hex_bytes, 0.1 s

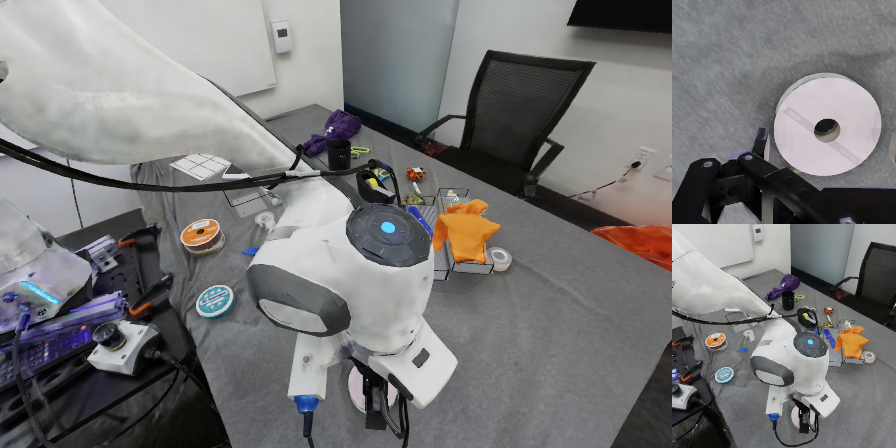R 33 500 161, 0 100 0, 8 0 100, 87. Camera 537, -4 68 74, 100 6 0

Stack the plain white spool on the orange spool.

8027FF82E800800800000
